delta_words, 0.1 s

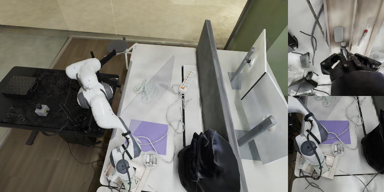R -85 1227 177, 7 100 -4, 44 0 90, 16. Camera 1266, 0 81 58, 100 0 0

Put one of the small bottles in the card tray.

R right 0 close 16
